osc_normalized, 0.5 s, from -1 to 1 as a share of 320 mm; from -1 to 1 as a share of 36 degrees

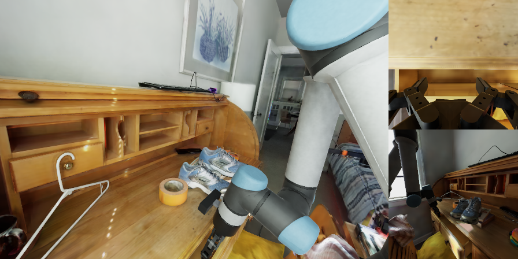R 402 85 98, 25 0 -97, 0 -100 0, 85. Camera 258 460 571, 55 -80 -24, -81 -58 10

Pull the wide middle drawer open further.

[-0.093, 0.000, 0.002, -0.006, 0.144, 0.002, -1.00]
